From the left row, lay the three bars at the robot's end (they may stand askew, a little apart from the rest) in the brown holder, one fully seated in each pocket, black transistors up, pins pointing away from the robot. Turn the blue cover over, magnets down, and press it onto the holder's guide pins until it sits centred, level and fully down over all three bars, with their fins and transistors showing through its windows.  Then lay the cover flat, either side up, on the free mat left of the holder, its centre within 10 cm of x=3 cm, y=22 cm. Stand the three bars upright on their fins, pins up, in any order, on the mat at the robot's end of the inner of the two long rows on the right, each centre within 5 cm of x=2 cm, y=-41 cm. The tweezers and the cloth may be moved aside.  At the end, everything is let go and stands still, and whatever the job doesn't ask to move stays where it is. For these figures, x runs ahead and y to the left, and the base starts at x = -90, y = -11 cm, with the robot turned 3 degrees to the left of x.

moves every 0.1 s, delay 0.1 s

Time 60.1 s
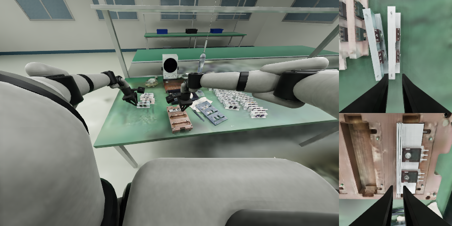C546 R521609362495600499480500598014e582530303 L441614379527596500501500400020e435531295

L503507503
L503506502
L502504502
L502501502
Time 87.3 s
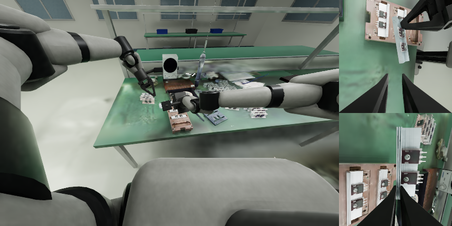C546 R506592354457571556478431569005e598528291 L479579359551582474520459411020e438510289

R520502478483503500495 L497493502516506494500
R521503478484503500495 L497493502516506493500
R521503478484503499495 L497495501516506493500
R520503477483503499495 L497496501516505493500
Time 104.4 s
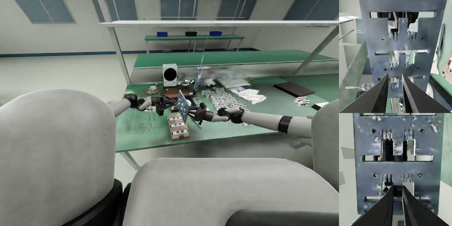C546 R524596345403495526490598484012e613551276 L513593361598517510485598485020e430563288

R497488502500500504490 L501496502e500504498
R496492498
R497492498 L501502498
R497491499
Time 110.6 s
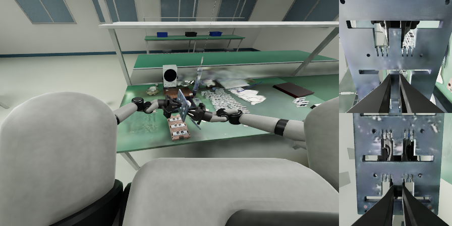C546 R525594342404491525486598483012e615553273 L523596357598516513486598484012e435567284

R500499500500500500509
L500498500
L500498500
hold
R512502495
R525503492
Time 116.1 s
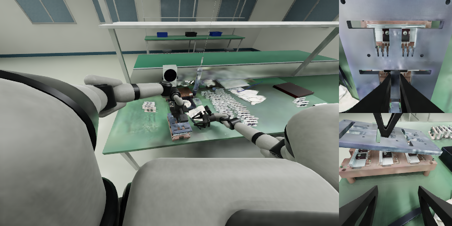C546 R545631353404526495495500600058e603579275 L519622344504599483402500482012e453540301

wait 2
L498502501501501500490
L497504501502501501490
L497505499502501501490
L498506497502501500490
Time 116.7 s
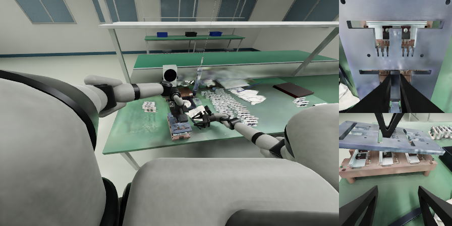C546 R545631353404526495495500600058e603579275 L519622345503599486402501483012e453541301

L498507498
L496507499501500501490
L497506498501500501490
L498504498
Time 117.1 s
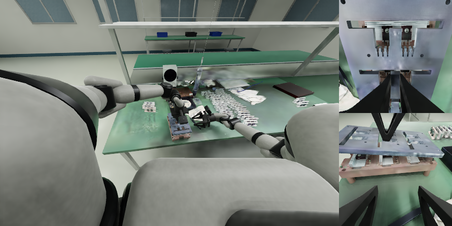C546 R545631353404526495495500600058e603579275 L519624345503599488401501484012e453541301

L499502498
L498502499
L498502499
L498502499
L498501499
hold
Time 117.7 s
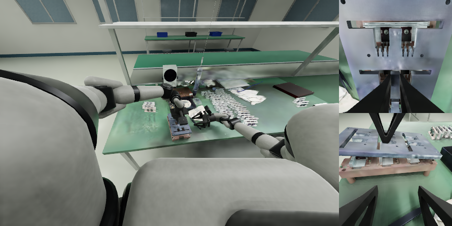C546 R545631353404526495495500600058e603579275 L519625344503599488401501484012e453541300

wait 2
L498502500500499501490
L497504500500497501490
L498505500501498501490
L499505499
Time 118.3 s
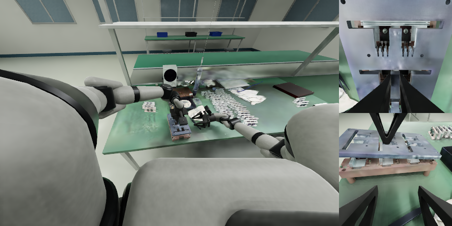C546 R545631353404526495495500600058e603579275 L518626345502599489402500482012e453542300

L501503498501500500490
L502502498
L501502498502500500490
L501502498
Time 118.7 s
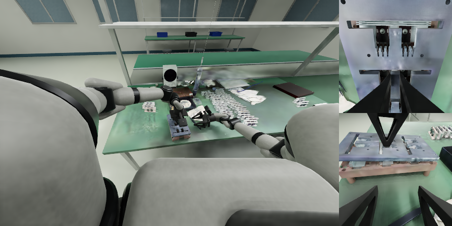C546 R545631353404526495495500600058e603579275 L518628345502600491402500481012e452542300

L500502497502500500490
L500502497
L500502497502501501490
L500503497
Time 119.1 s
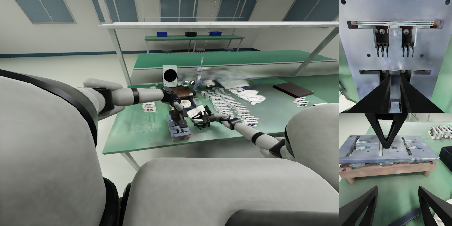C546 R545631353404526495495500600058e603579275 L518629345502600494402500481012e452542300

L500503497502500501490
L500504496502500500490
L500500500500500500490
L500500500500500500490
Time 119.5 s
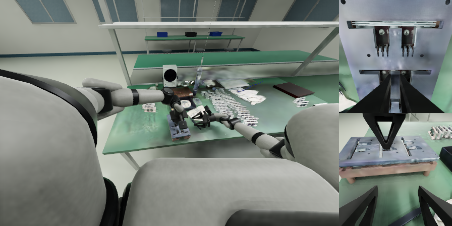C546 R545631353404526495495500600058e603579275 L518629345501600497402501481012e451542299

hold
hold
hold
L502499499
L503498499
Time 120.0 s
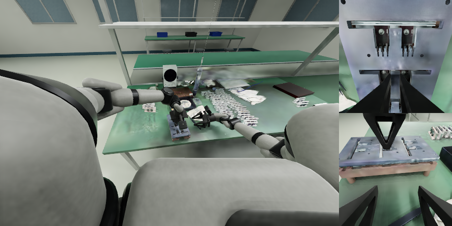C546 R545631353404526495495500600058e603579275 L518629345501600497402501481012e451542299

L504499499501501501490
L504500499
L504501497
L504500496
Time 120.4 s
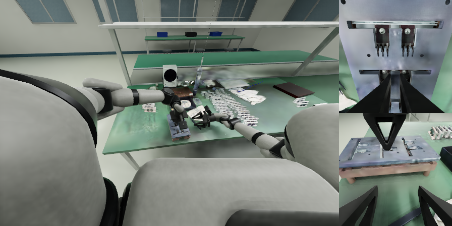C546 R545631353404526495495500600058e603579275 L519630345501600498402500481012e451542299

L503501496501501500490
L502501495
L501501495
L501502495
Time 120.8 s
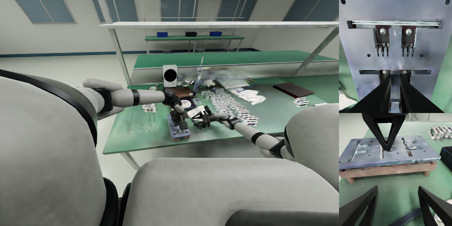C546 R545631353404526495495500600058e603579275 L519630345500600500402500480012e451542299

L501502496
L501502496
L501501496
L501501496
L502501496
L502501496
L501501496
L500501496
L502499498
L503497499500501501490
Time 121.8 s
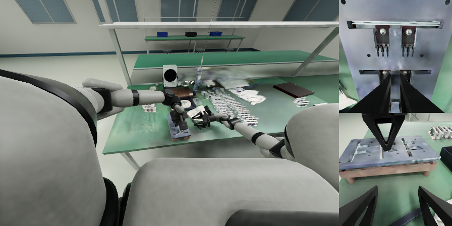C546 R545631353404526495495500600059e603579275 L519630345500600500402500481012e451542299

L502498500
L504498499500502501490
L504499498
L504499497
L503499498
L503498498
L503498498
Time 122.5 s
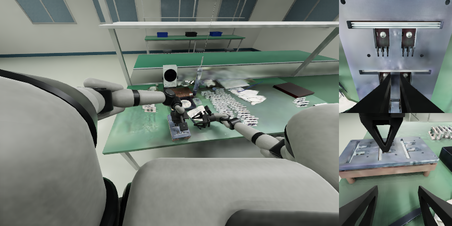C546 R545631353404526495495500600058e603579275 L519630344500600500402500482012e451542299

L503498497499500500490
L503498496
L502498496
L502499496
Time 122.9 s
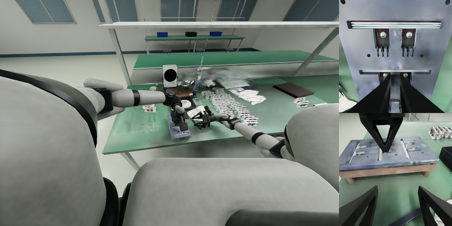C546 R545631353404526495495500600058e603579275 L519630344500600500402500482012e451542299

L501500497
L501500497
L501500497
L501500497
L501500497
L501500497
L501500497
L501500497
L501500497
L500499499
L500498501
L500497502
L501496502
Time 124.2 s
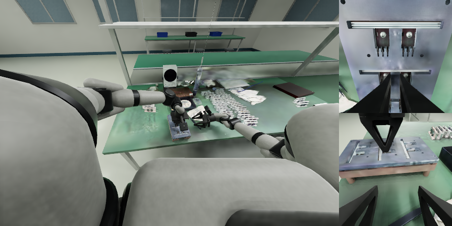C546 R545631353404526495495500600059e603579275 L519630344500600500402500482012e451542299

L501497502
L501497503
L502498502
L502499501
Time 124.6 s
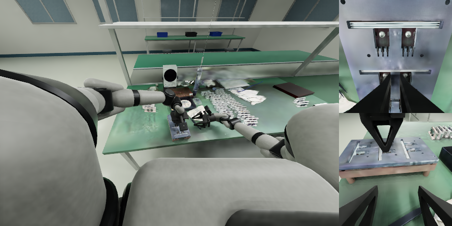C546 R545631353404526495495500600059e603579275 L519631344500600499401500483012e452542299

L502499500
L502499499
hold
L502500498
L501500497
L501500496
L501500497
L501501498
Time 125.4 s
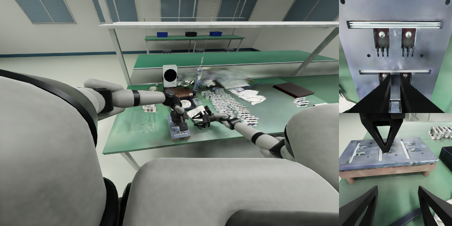C546 R545631353404526495495500600059e603579275 L519631344500600500402500482012e451542299

L501501497
L501501497
L501501497
L501501497
L501501497
L501501497
L501501497
L501501497
L500501498499500500514
L500500499500500500506
L500499500500500500505
L502498500
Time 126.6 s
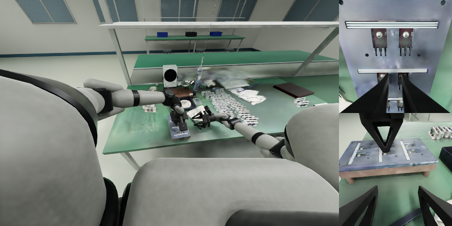C546 R545631353404526495495500600059e603579275 L518631344499600500402499482018e451542299

L503498500
L502499500
L502499500
L502499500
L502499500
L502498500
L502499500
L502499500
L502499500
hold
L502498500
L503497500
L502496501
L501497501
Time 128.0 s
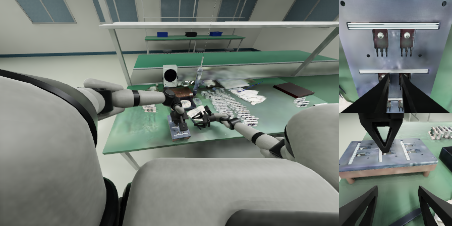C546 R545631353404526495495500600059e603579275 L519631344499600500402499483018e451542299

L500497501
L500497502
L500497501
L500497501
L499497501
L499498501
L499498501
